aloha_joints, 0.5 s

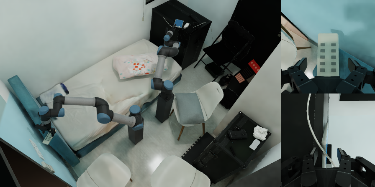R joints 127 -25 52 -205 -106 271, 633 -996 859, 35 -94 -4, 1 -4 100, 42. L joints -120 -43 22 -80 -71 -59, 227 1065 998, -19 32 -93, 86 51 0, 85. Camera -857 917 2775, 42 -36 -83, -65 -76 1
[-2.100, -0.753, 0.378, -1.392, -1.235, -1.035, 1.00, 2.210, -0.428, 0.907, -3.579, -1.849, 4.726, 0.50]

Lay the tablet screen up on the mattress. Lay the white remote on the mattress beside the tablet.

[-2.092, -0.771, 0.480, -1.480, -1.238, -1.017, 1.00, 2.200, -0.344, 0.772, -3.572, -1.844, 4.715, 0.50]
